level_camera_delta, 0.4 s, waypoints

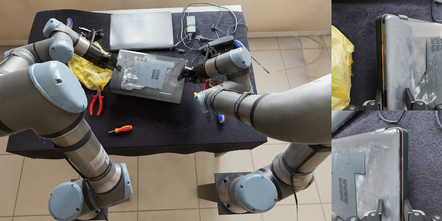R 77 876 482, -62 77 15, 76 64 -13, 32. L -233 877 538, 63 77 -9, 75 -64 -17, 35. Camera 953, 0 94 35, 100 0 0

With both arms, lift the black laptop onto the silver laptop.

R473498669502486501497 L471498633502487500490
